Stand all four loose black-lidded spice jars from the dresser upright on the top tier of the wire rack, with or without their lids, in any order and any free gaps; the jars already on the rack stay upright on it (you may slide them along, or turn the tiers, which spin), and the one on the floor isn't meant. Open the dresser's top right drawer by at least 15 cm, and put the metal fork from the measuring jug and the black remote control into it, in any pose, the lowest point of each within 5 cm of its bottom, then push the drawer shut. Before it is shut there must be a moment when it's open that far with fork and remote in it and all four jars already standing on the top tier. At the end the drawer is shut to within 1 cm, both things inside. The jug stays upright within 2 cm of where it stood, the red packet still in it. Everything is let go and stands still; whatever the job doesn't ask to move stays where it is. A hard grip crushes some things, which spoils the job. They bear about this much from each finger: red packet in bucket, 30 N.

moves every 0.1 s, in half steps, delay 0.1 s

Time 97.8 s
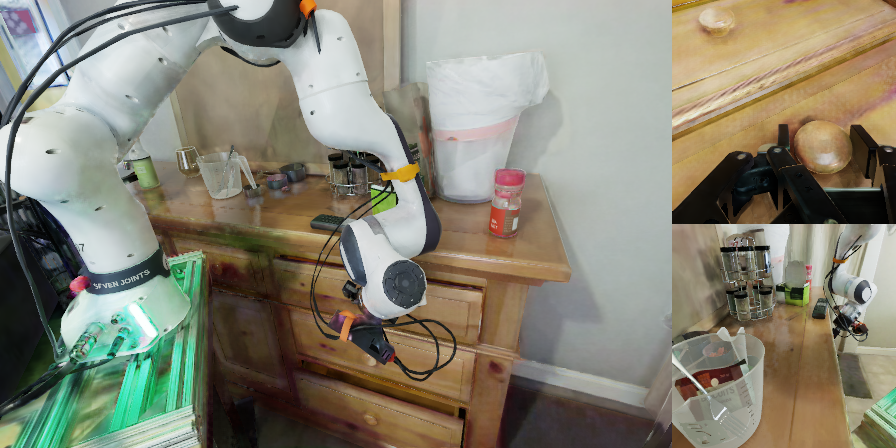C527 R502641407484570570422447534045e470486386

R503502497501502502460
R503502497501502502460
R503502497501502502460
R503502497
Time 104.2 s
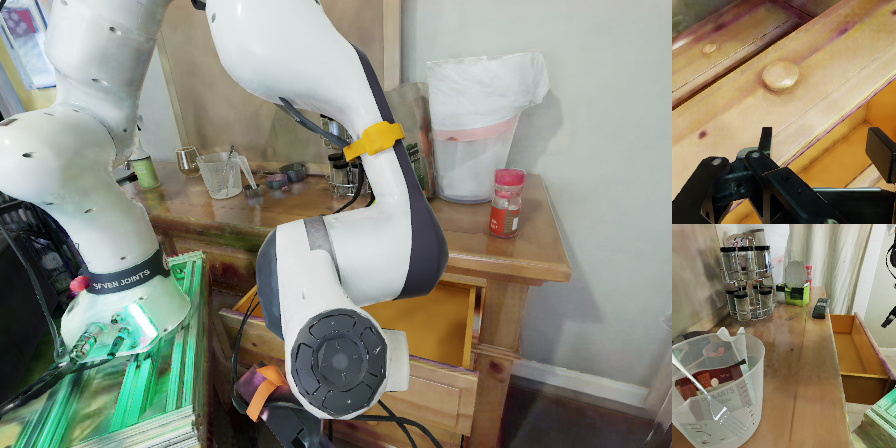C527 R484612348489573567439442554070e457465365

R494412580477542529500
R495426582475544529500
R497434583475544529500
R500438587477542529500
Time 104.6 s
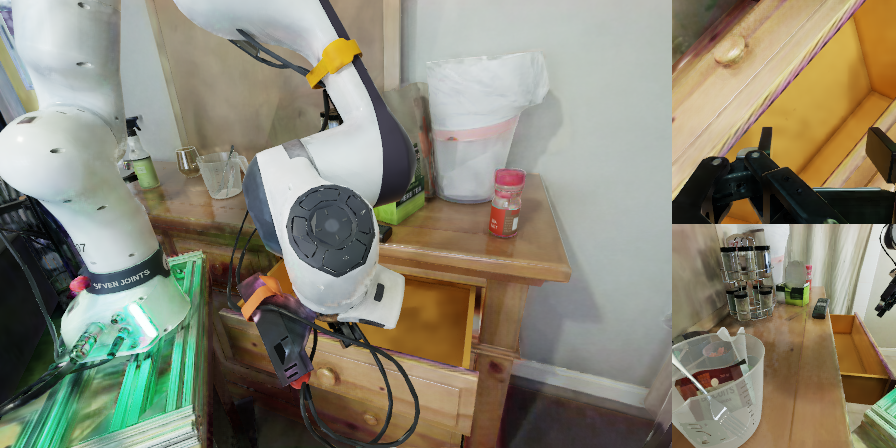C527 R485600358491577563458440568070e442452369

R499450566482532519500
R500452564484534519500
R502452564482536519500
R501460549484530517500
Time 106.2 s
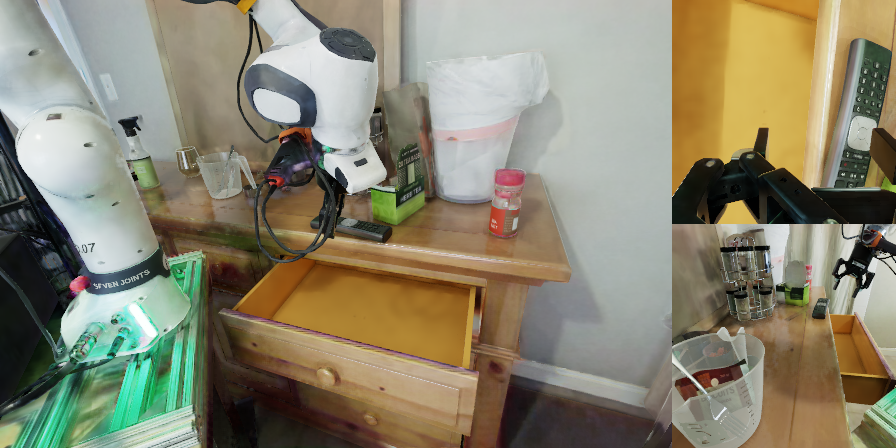C527 R490577398488589544532462587075e408441364

R519474555483526515500
R516482552485524514500
R515486548486522516500
R512492536487516514500
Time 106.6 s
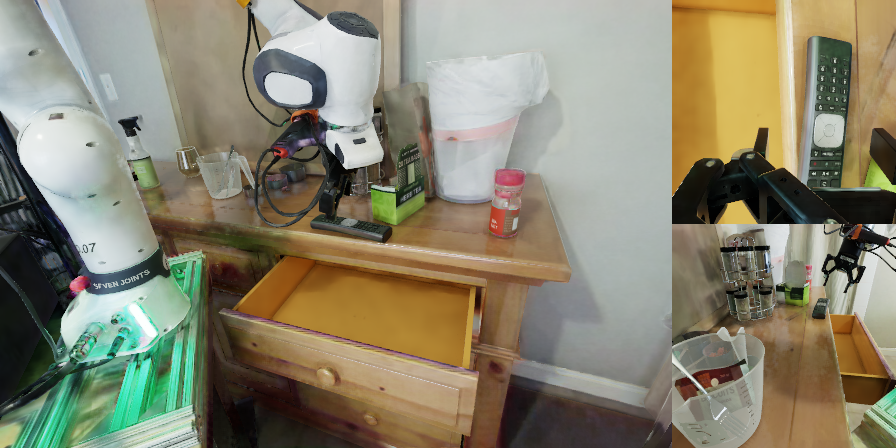C527 R493573407488591540545469584075e408441365

R514504529488510509500
R512512524489506507500
R512514522491504506500
R514514521493504504500
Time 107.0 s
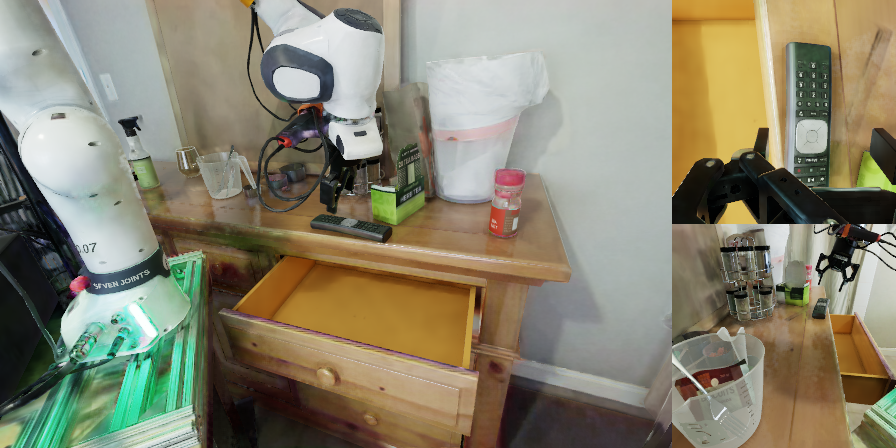C527 R494572411487591539549472582075e409441367

R514512523495504503500
R515512525495504503500
R517512527497504503500
R517510525496504501500
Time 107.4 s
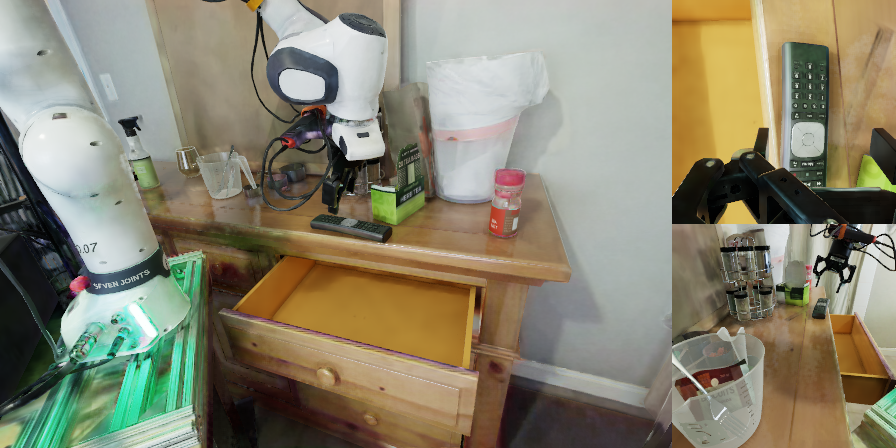C527 R494574413486592537549474583075e412441369

R514508521496504501500
R512506515
R511504512496504501500
R511504510496506501500
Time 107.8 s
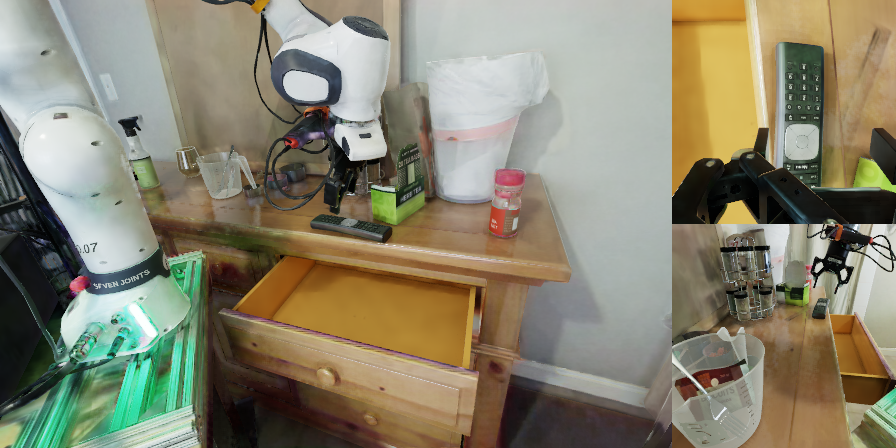C527 R495574415485592537549475583075e413441371

R509504510496506501500
R509504510
R506504507
R507504502
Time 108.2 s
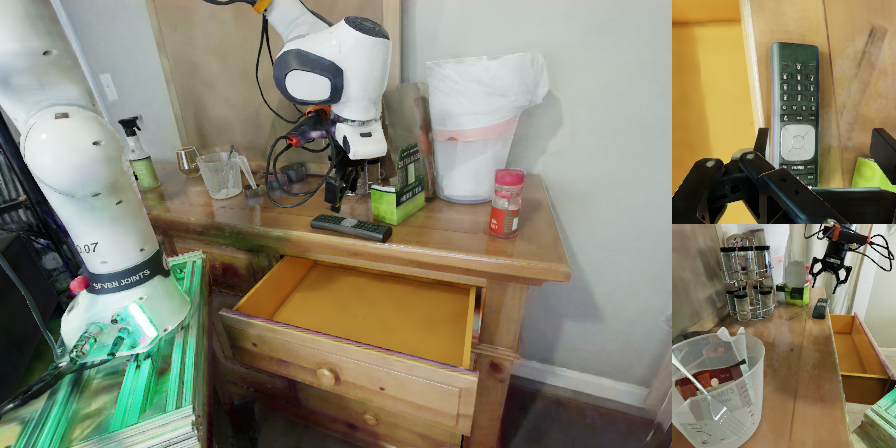C527 R496574416485592536551476583075e414441372

R504502499
hold
hold
hold
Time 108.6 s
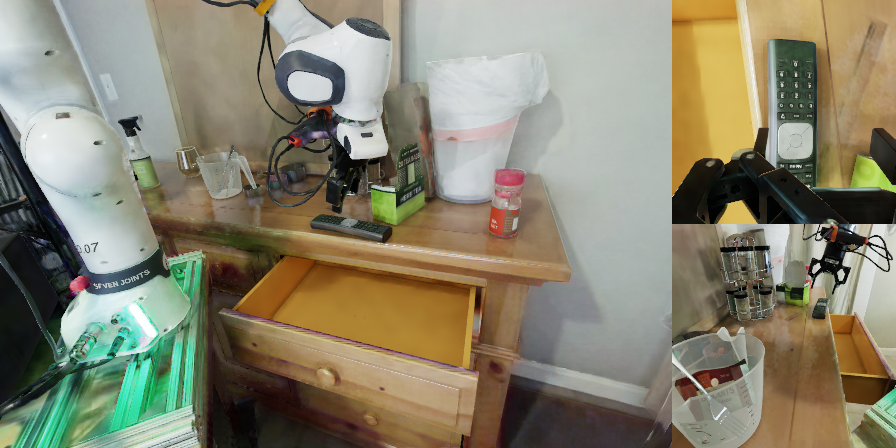C527 R496575416486592536552476582075e415442372

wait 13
R498504499
R498512499
R498518499500498500500
R498524499
R500528500
R500532500502496499500
R502532501
R502534501
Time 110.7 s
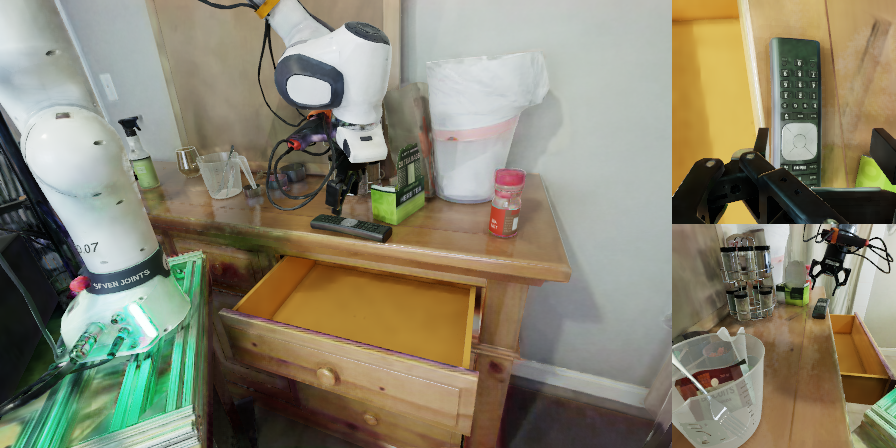C527 R496577416486592536552476582075e415442373

R502534501
R502536501
R502536501
R503536503
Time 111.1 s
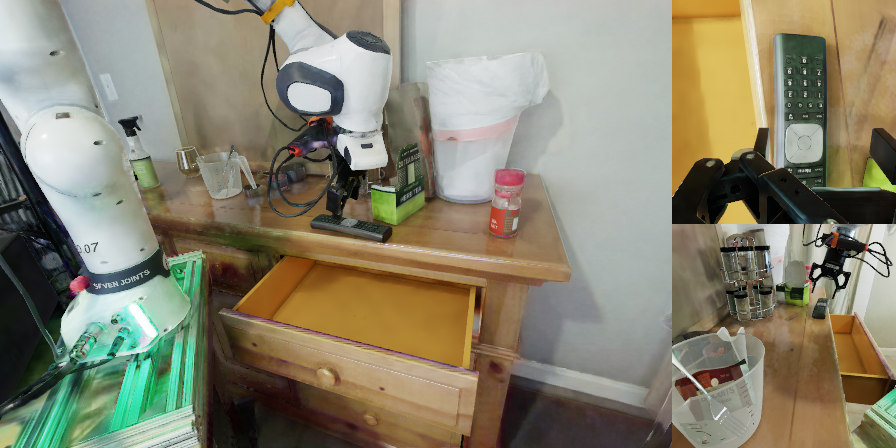C527 R496580416485592536552476582075e417442374

R503536503
R503536503499494498500
R503532503
R503532505
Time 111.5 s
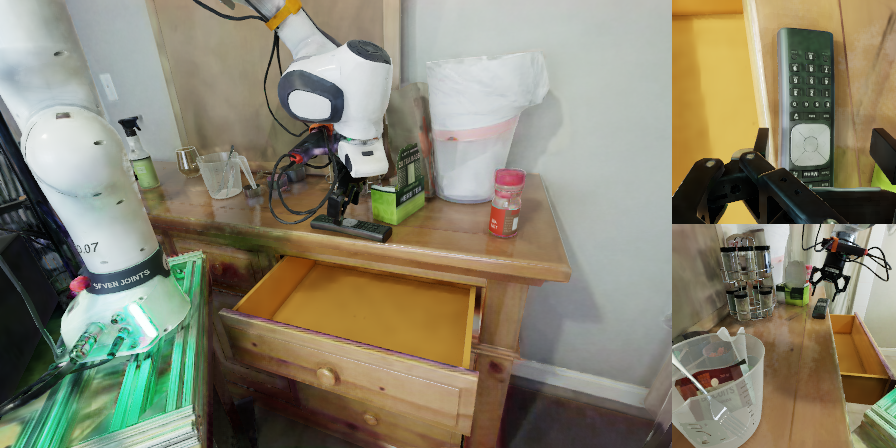C527 R496583416485592536551476582075e419443376

R503532505
R503534505
R503536505
R504536507
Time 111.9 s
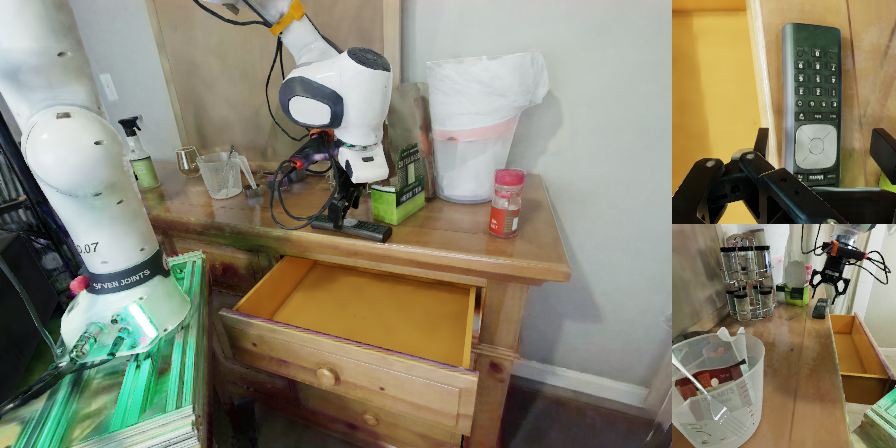C527 R496585415485592536551476583075e421444378

R504534507
R504528507
R506522507
R506516507
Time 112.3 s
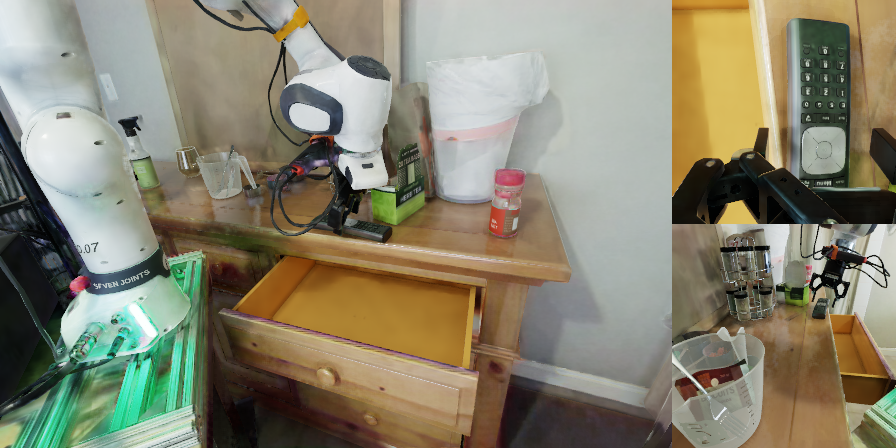C527 R496588415485592536551476583075e423444379

R506514509
R506514509
R506514509
R506512507
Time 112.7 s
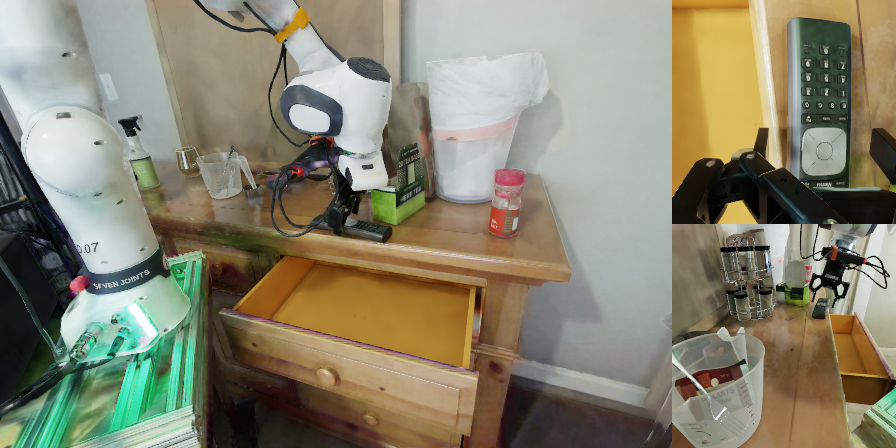C527 R496588416485592536550476583075e423444380

R505510503
R504506501
hold
hold
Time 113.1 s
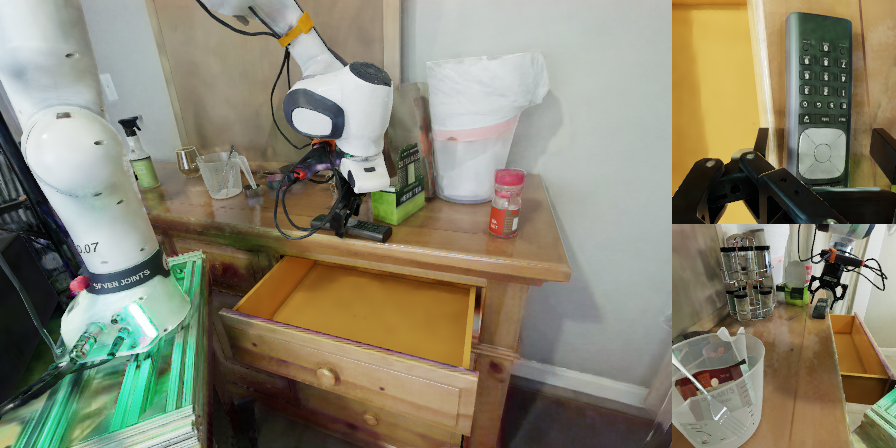C527 R496590416485592535549476584075e425445381

hold
R499496498
R498496499
R498496499
R498496499
R498496499
R498496499
R498496499
R498496499
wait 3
R496498499
R496500499
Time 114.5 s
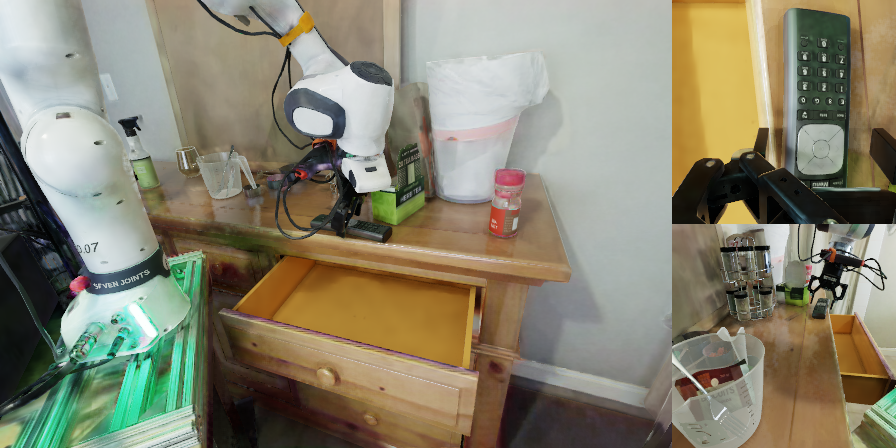C527 R497590416486592536549476583075e425445381

R496500499
R496502499
hold
hold
hold
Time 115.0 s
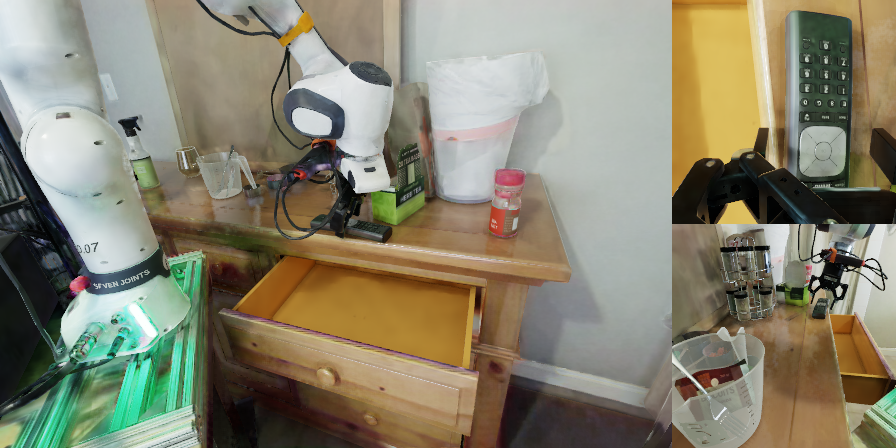C527 R496590416485592536550476583075e425445381

hold
hold
R500500500500500500460
R500500500500500500460
R500500500500500500460
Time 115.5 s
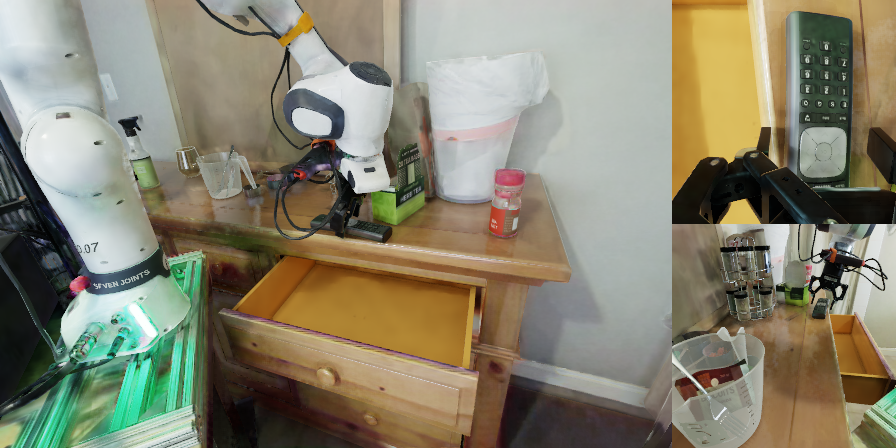C527 R496590416485592536550476583066e425445381

R500500500500500500460
R500500500500500500460
R500500500500500500460
R500500500500500500460
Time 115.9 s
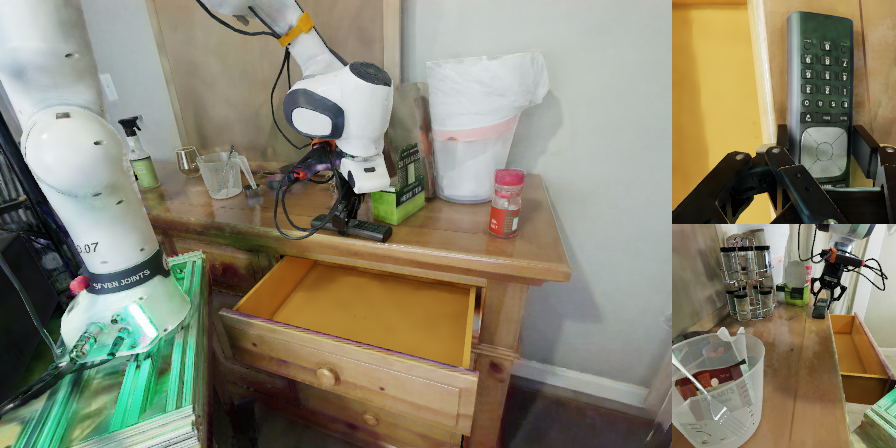C527 R496590416485592536550476583049e425445381

R500500500500500500460
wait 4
R500472500
R500444500
R510424477499498502490
R519414454
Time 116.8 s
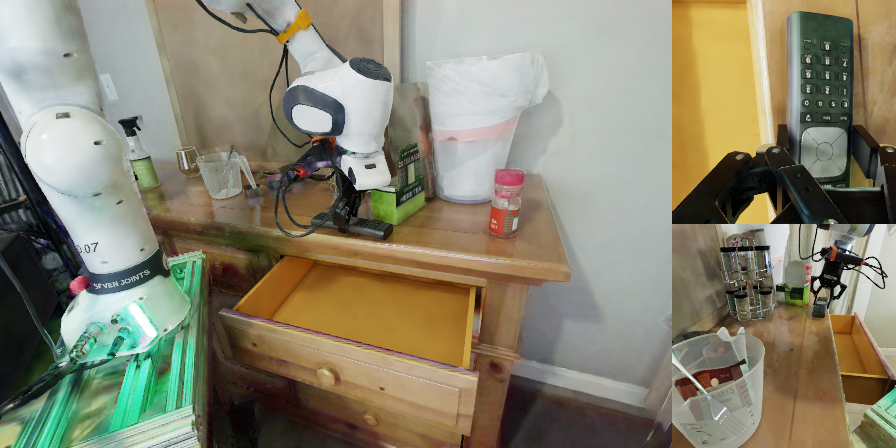C527 R497587416486593535548476584049e423444379

R531436428497498505490
R539462413497498505490
R543486410493496506490
R545502412493492506490
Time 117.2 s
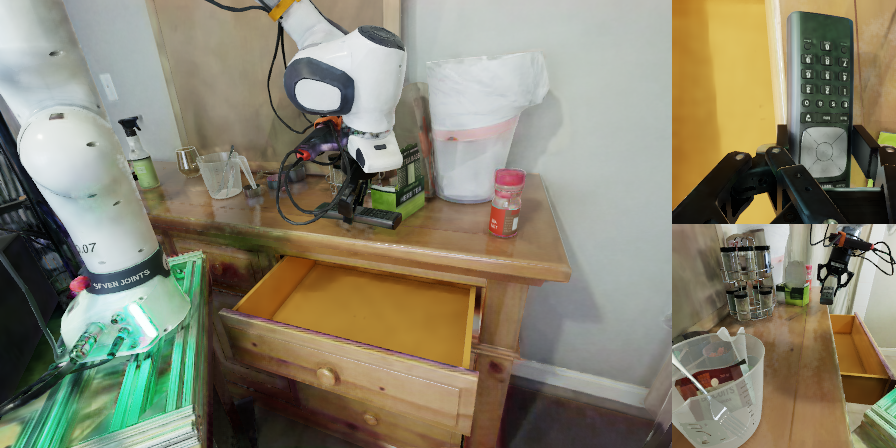C527 R501578407485592535548475584049e419443374

R549508411491490506490
R553514410491488506490
R556518407492488508490
R556520407492488508490
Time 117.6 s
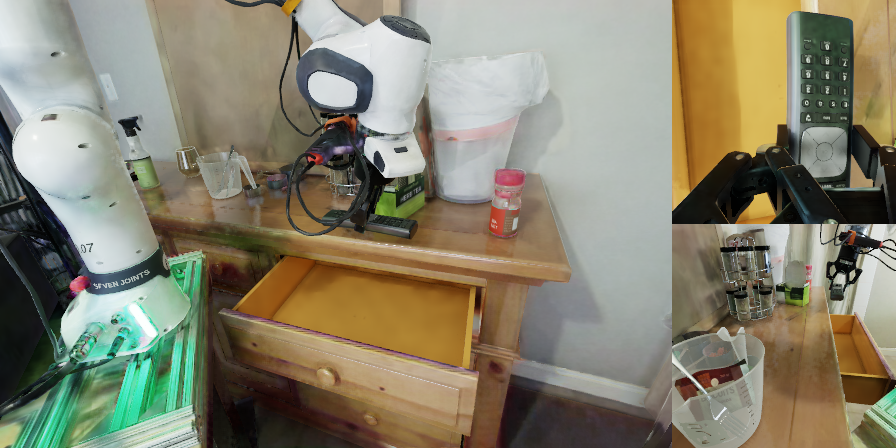C527 R506578394484593533546477586049e422444373

R556520407492488508490
R550544421491490506490
R543568435491490506490
R533580452491492506490
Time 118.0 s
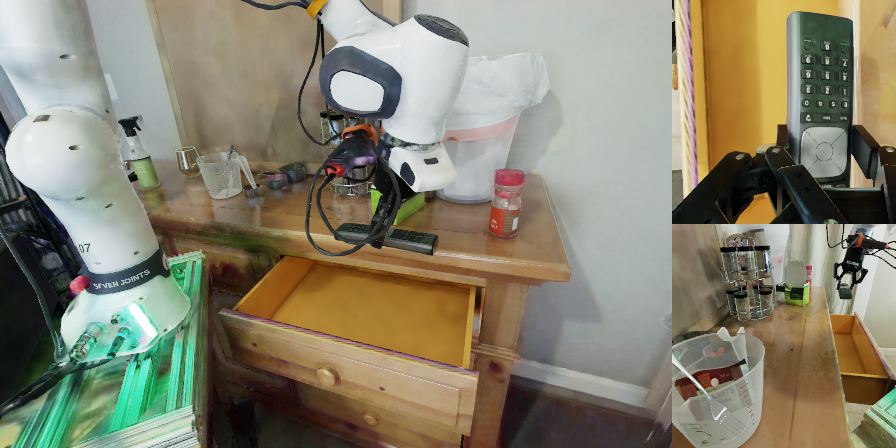C527 R512580383482593532543478588049e429446374

R528594472493494506490
R528604487497496503490
R527608493
R526612495
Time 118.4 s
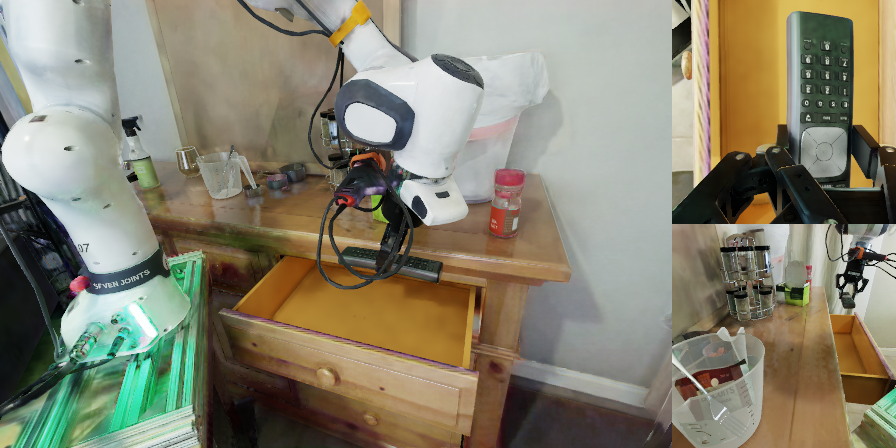C527 R513592377479593529541481589049e440452378

R526614495
R526612495
R526612495
R526614495
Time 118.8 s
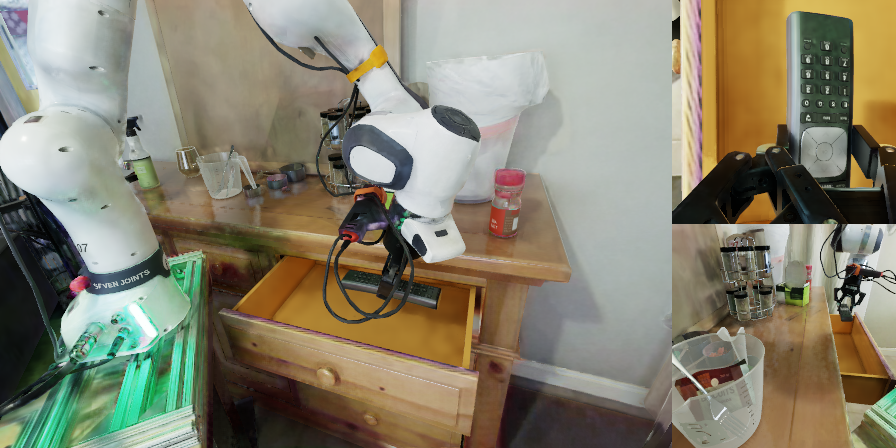C527 R513607377478593529541482589049e449459381

R525614493
R523614494
R523616494
R523616494
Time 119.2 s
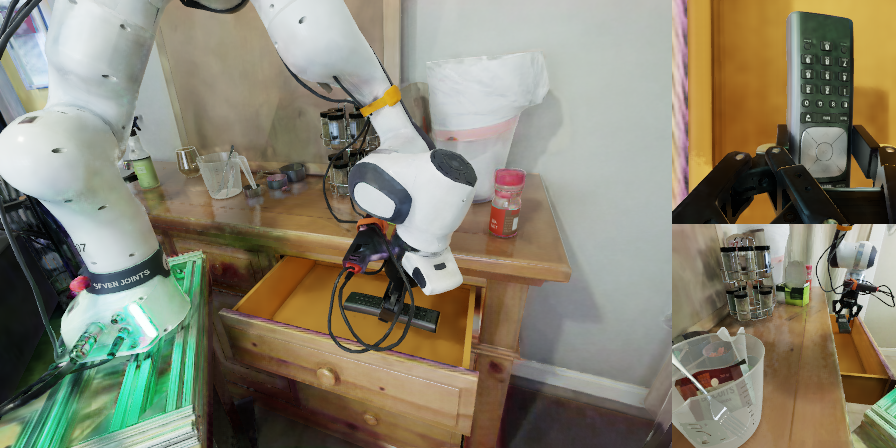C527 R513622377478593529541482589049e458468383

R523614494
R523606494
R523594494
R521582494
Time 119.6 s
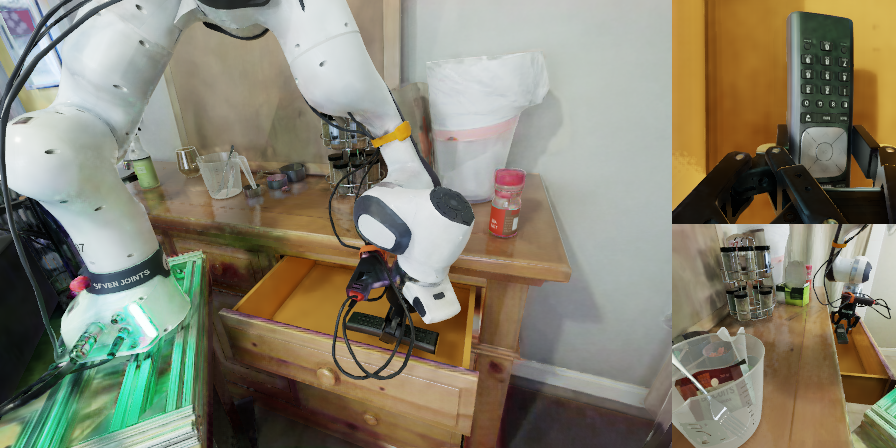C527 R513635377478593529541482589049e465477383

R521566494
R519556495
R519548495
R517542495
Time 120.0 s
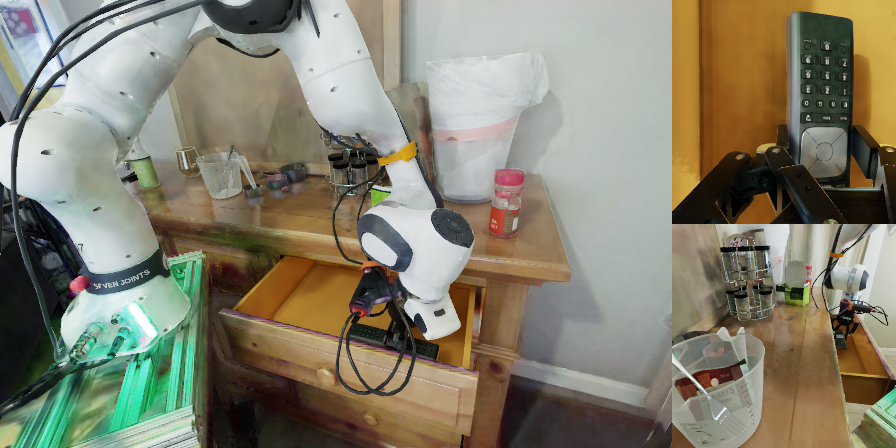C527 R513643377477593529541482589049e469483383

R517540495
R515540496
R515540496
R513540495
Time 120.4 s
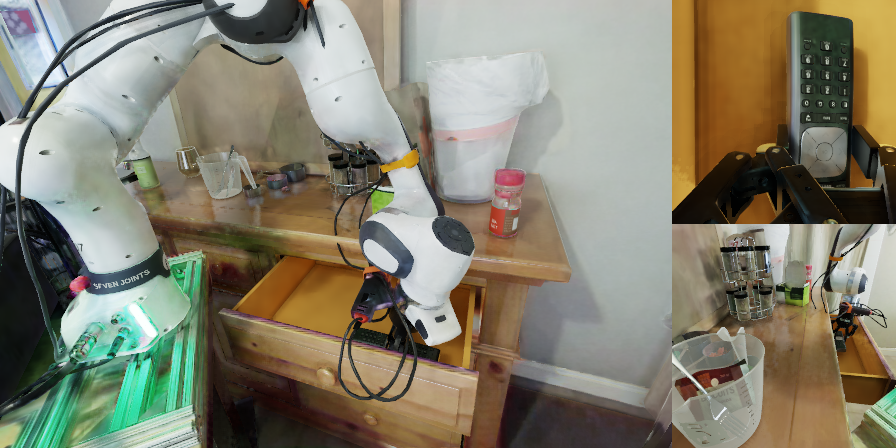C527 R514646377478593529541482589049e471486383

R513534495
R513528495
R513524495
R513520495
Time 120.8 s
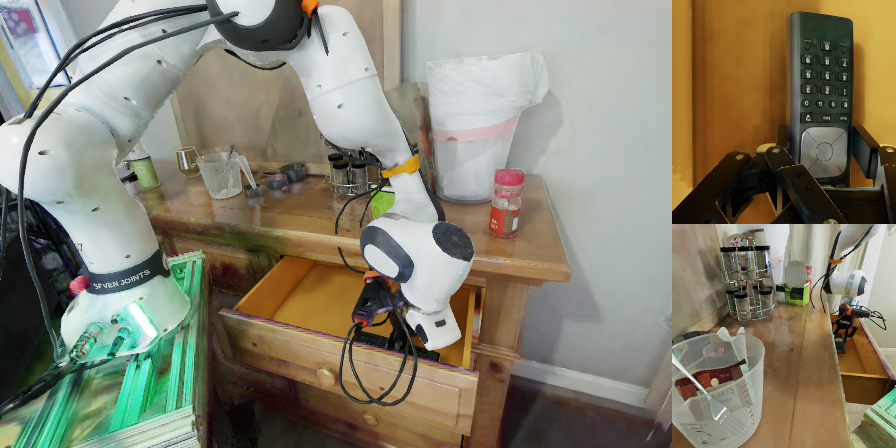C527 R514649377478593529541482589049e472488383

R509518496
R505512497
R502508499
hold
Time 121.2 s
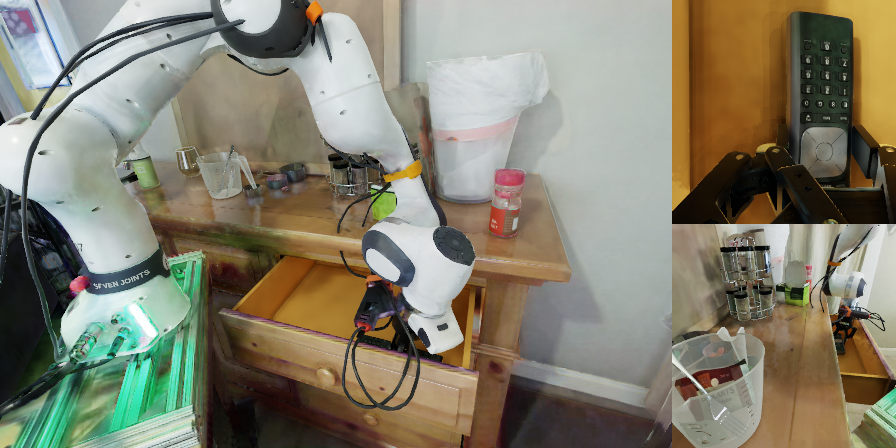C527 R516651377479594528541482590049e472490383

hold
hold
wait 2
R498498501500500500517
R498498501500500500517
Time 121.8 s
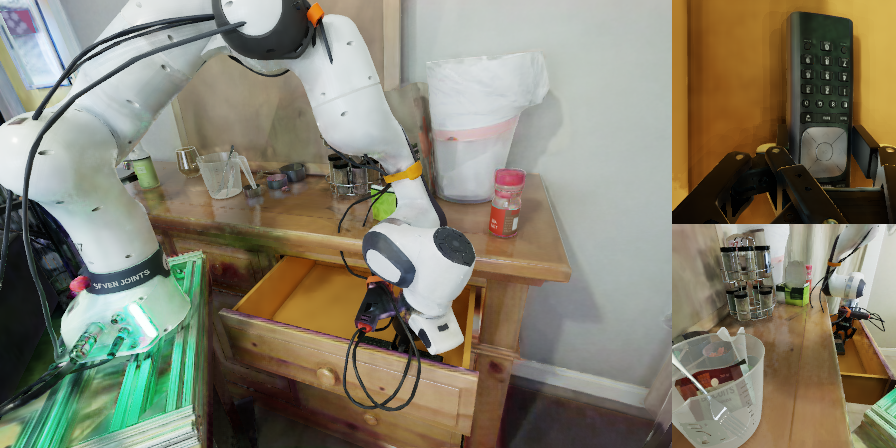C527 R516651377479594528540482590049e473490383

R498498501500500500517
R498498501500500500510
hold
hold
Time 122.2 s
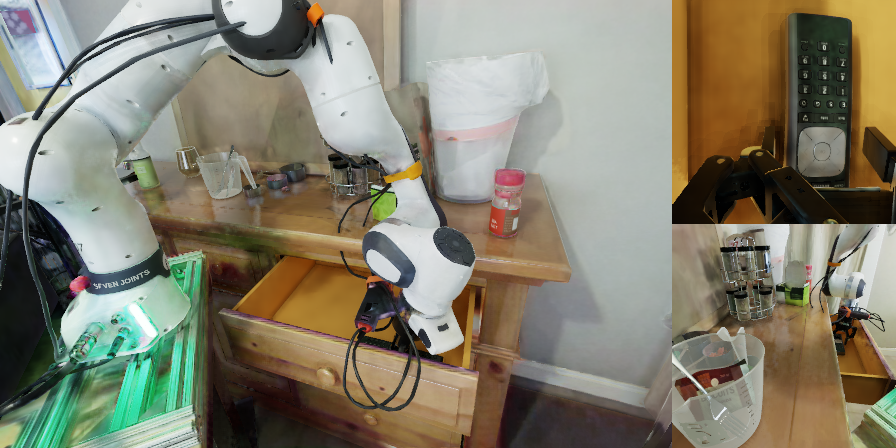C527 R516651377479594528540482590066e472490383

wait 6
R498468501
R498438501
R498392499
R493356498
R485330500
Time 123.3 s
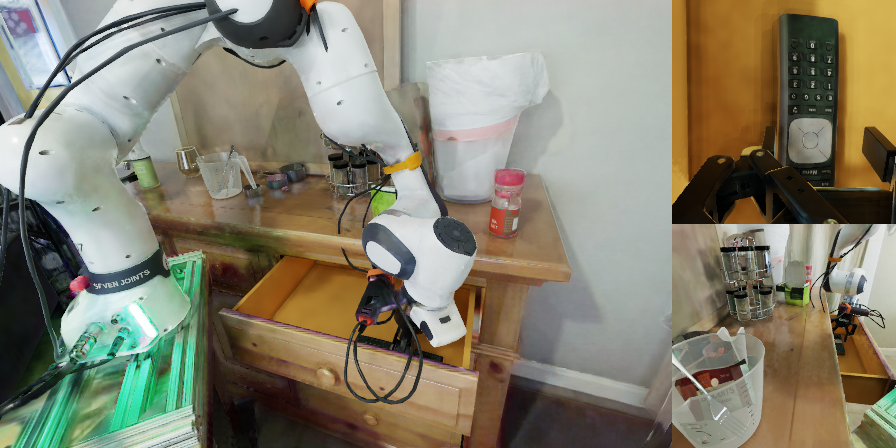C527 R518645377481594528540481590065e470485383

R478318502498500509500
R474318503498502509500
R470322504498502509500
R469326502498502509500
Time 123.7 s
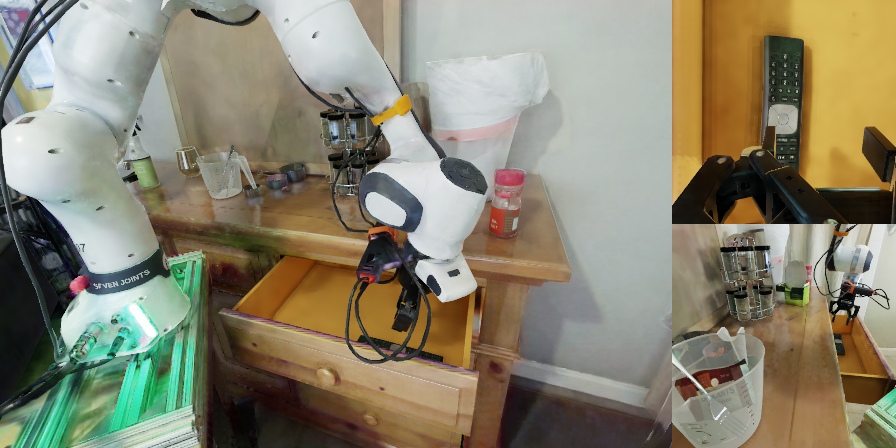C527 R520621377482594528539480590065e459469382

R469328500498504509500
R471330499498504509500
R471330499498504509500
R471332501496504509500
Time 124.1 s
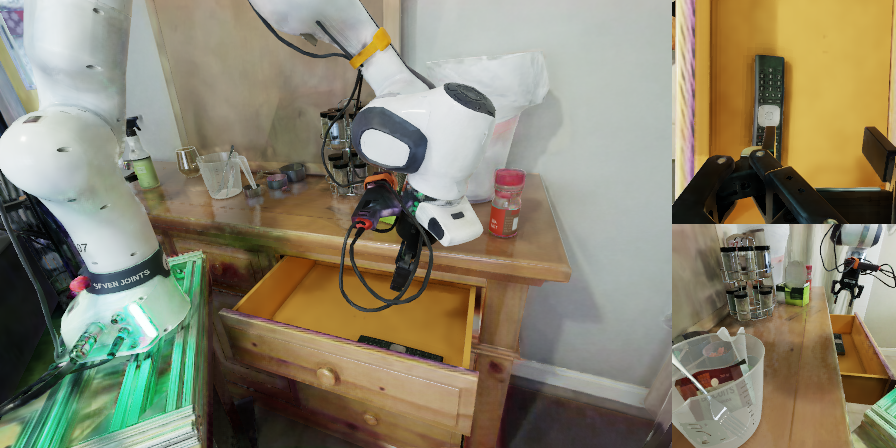C527 R519597377481594529538480590065e445455379

R471332501496504507500
R466348513495498505500
R461362525495490503500
R457390532493478498500
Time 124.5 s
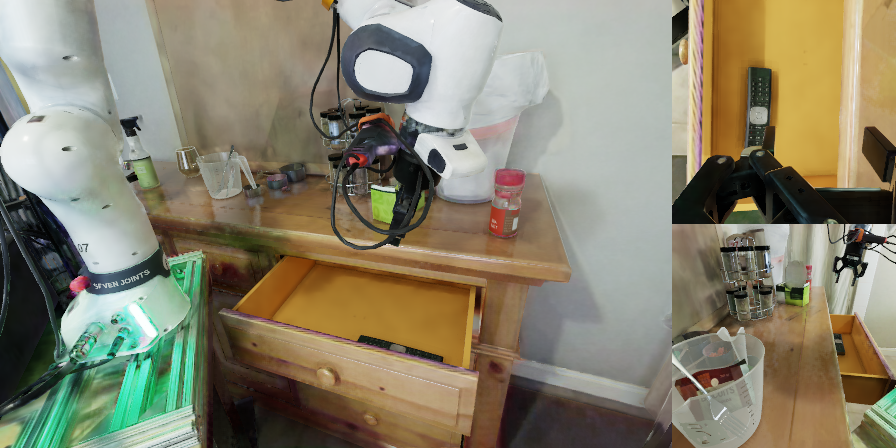C527 R518573379481594529537479591065e431447374

R456414536490466494500
R453434541489460490495
R452444546489454488495
R453448549491452488494
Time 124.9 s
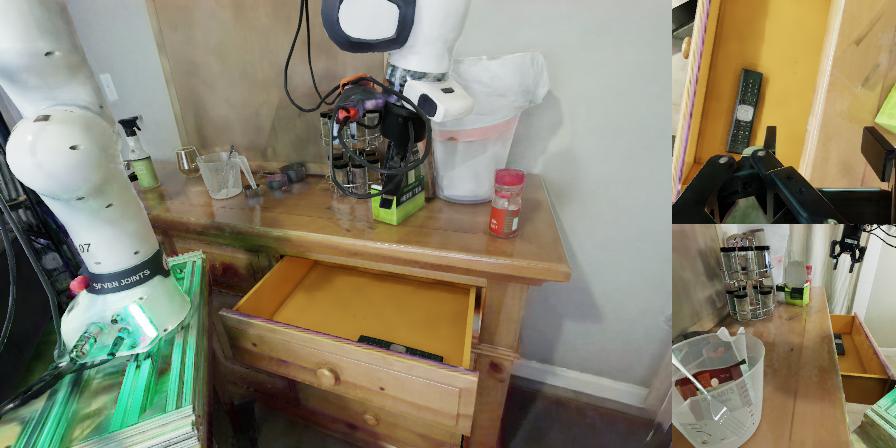C527 R515560386483595524520479596062e419443370

R455450549492450486500
R457450548492450484500
R459450548491448482500
R459452550491448482496
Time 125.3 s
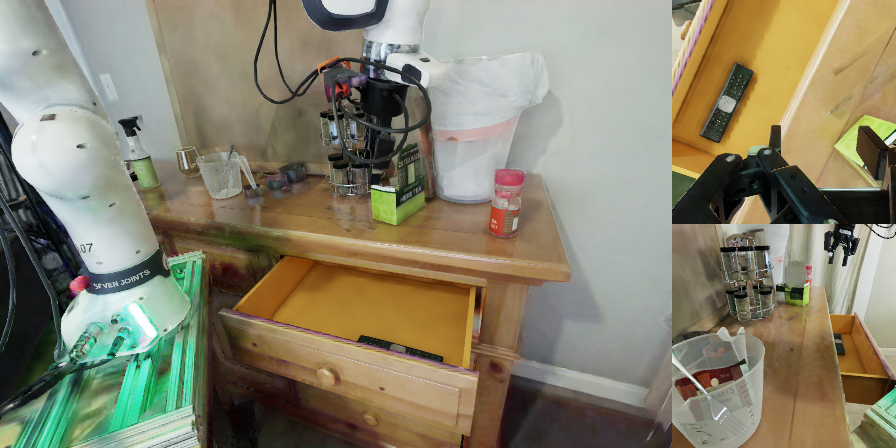C527 R509553396485597518493481598058e410441368

R461452549493448479500
R463456549493450479494
R463458549493450479500
R463462549493450479495
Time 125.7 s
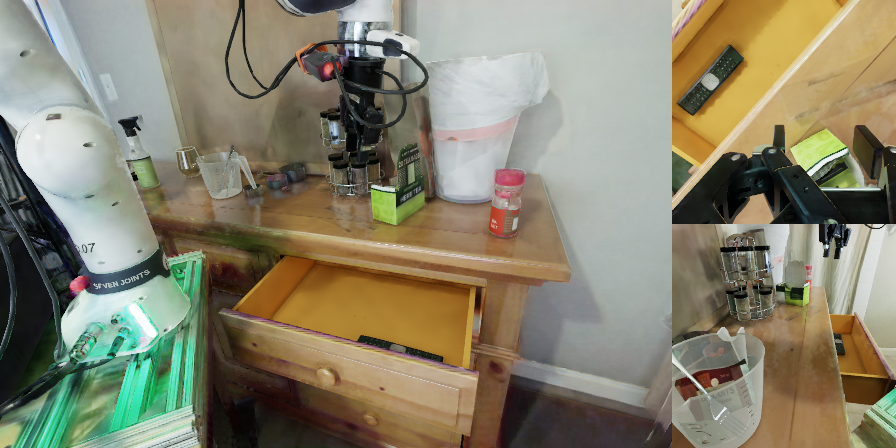C527 R503546407490599513466484593052e402440364

R461464549493450479500
R459468550492450477500
R459470550492450477500
R456472553492450477500
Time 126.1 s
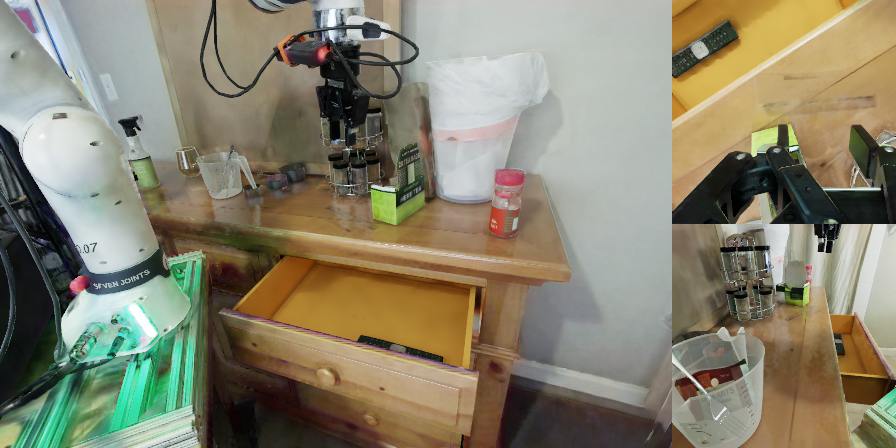C527 R498541416496599510445489583048e396440362

R454474553493450479500
R451478556495466483500
R449480557498480486500
R449482559501492489500
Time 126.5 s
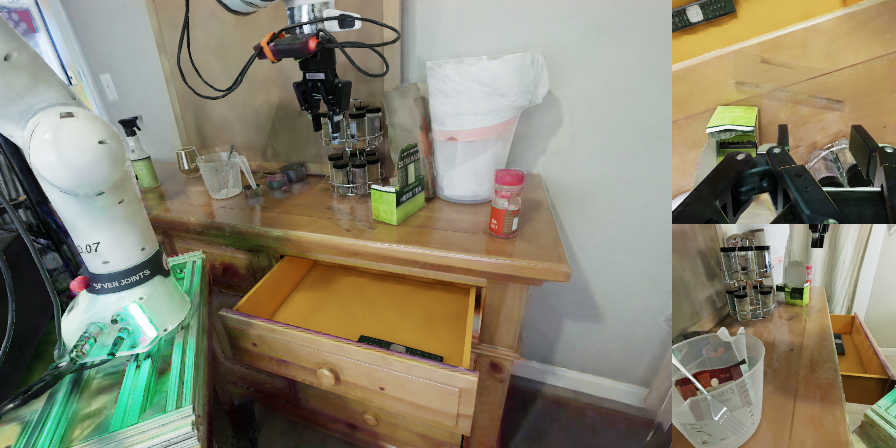C527 R490537426503600509426496567048e390441358

R463486541500498492500
R460490544500504494500
R453492551503506495500
R444494562505506495500
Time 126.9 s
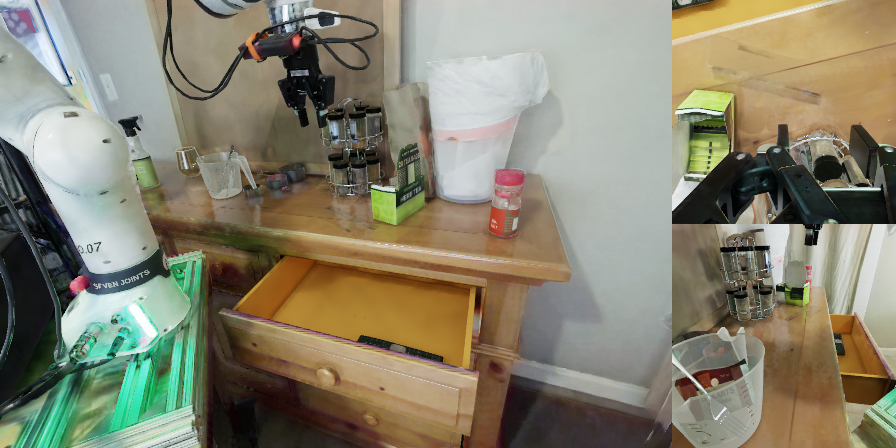C527 R482535436507599509421500562048e387442356

R453494551503506497500
R452496552503506497500
R448498553505508497500
R442500563505508497500
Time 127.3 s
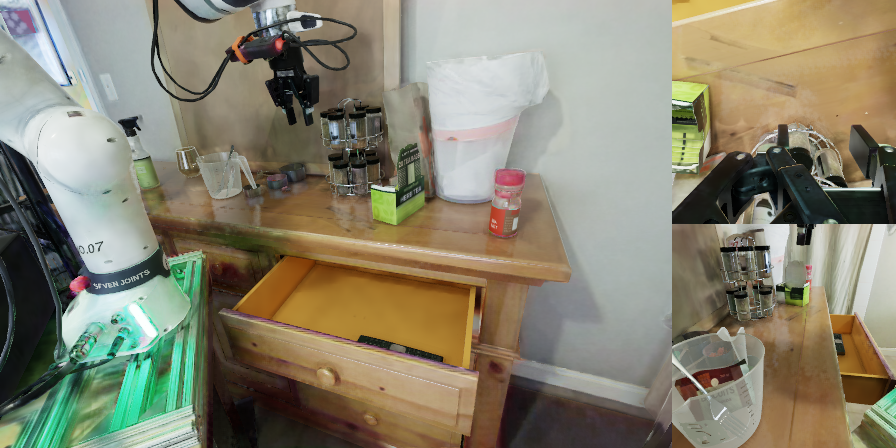C527 R474534444509599511421500561048e385442355

R452500548503508497500
R449500550503506497500
R446500553505506497500
R438502562505508497500
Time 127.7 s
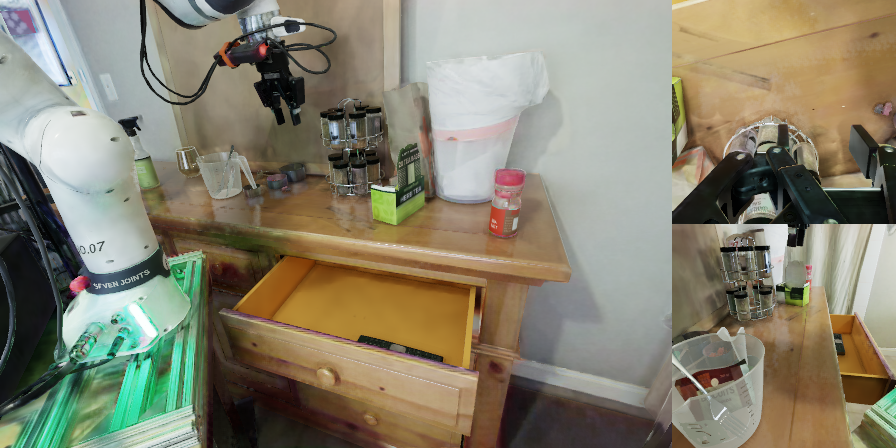C527 R466535453511599513421500561048e384443355

R451500548505508497500
R449502550505508497500
R448502555506506498500
R440502563506506498500
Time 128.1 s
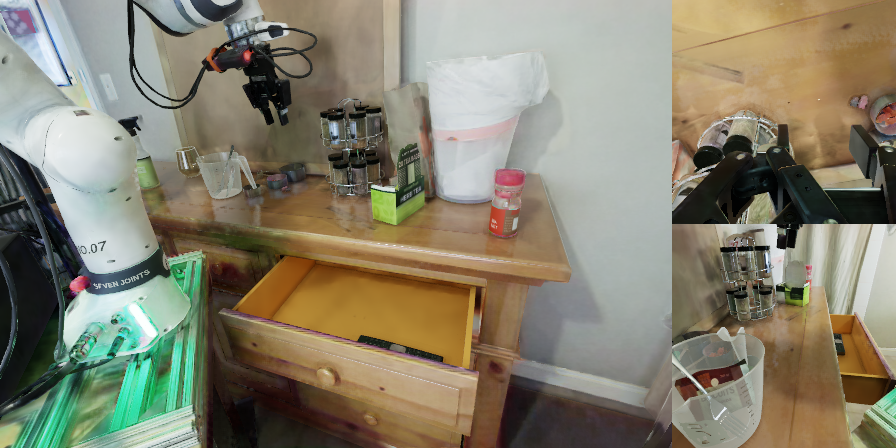C527 R459536460513598515421501562048e383443356

R452502552504506499500
R450504554504506499500
R448506561504506499500
R440508570504506499500
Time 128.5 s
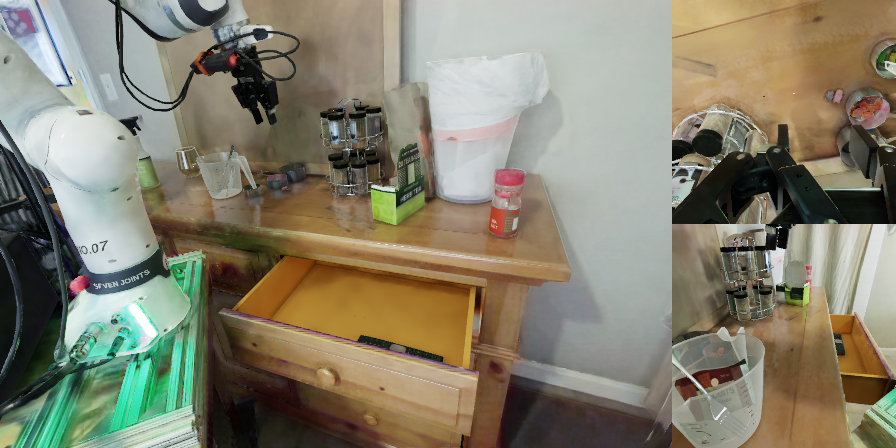C527 R451535467514597518421501561048e382443356

R452508560502506499500
R450506563502506501500
R450504569504508501500
R442502579504508501500
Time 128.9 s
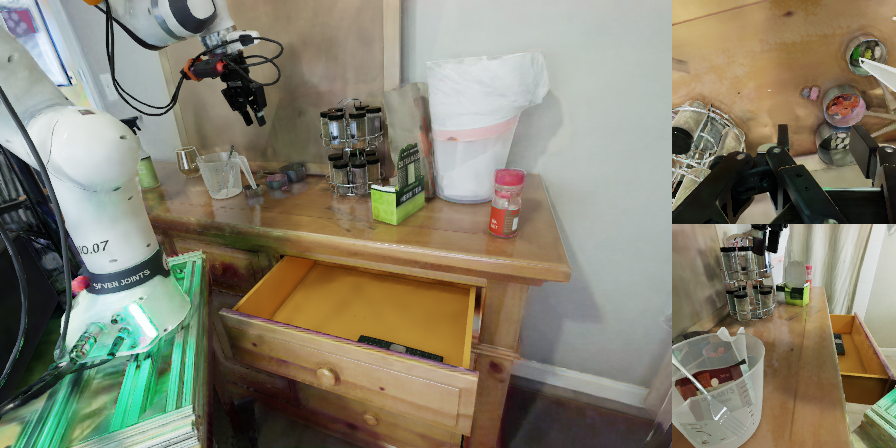C527 R441537476517597520421501562048e382442358

R454502568502506501500
R450502571502506499500
R449502573504506499500
R443502581504506499500
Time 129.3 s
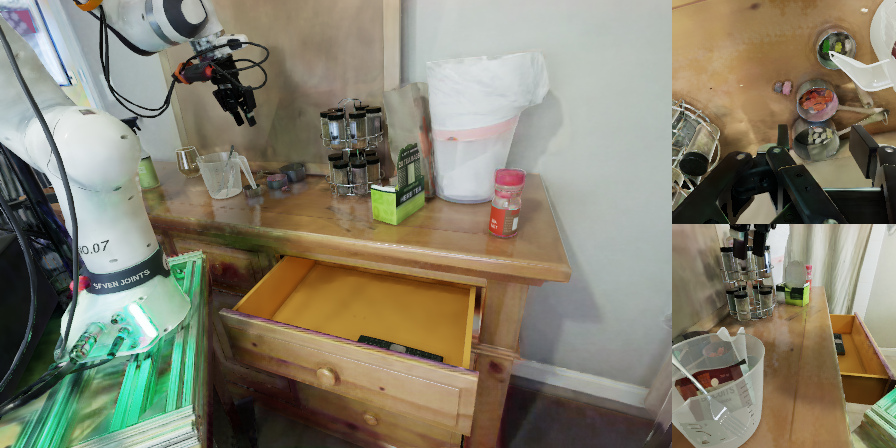C527 R433538484517596522422500562048e383442362

R458502567
R456502569501504498500
R455502574501504498500
R447504582503504495500
